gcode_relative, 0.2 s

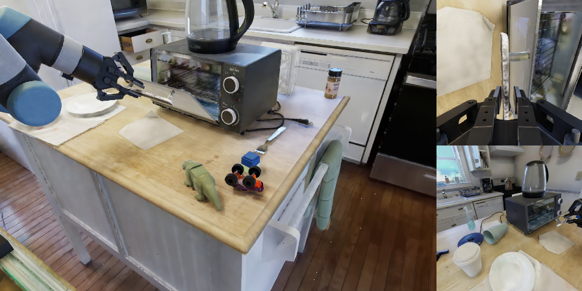R 468 -4 152, 71 -32 -63, 65 -6 76, 18. Camera 2 -557 419, 70 45 -55, 53 -85 -2

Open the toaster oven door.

G91 G1 X-5.9 Y1.0 Z-9.0 A-0.6 B-0.8 C-0.6 S17.9
